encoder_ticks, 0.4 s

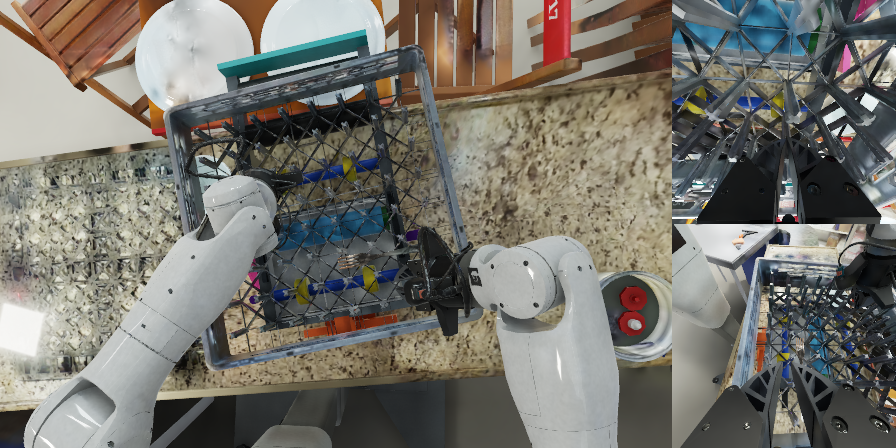R joints -116 47 107 -84 81 -10 86, 384 -218 308, -15 61 -78, 97 23 -1, 11. L joints 138 99 -118 -65 -36 -28 -52, 560 32 192, 31 11 -95, -28 96 2, 8. Camera 476 -204 1101, 0 12 -99, 1 -99 -12
731,2579,3261,1097,2969,1938,3030,11,3616,3176,708,1304,1636,1727,1460,8

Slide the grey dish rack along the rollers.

731,2579,3261,1097,2969,1938,3030,11,3600,3174,703,1278,1632,1740,1465,0
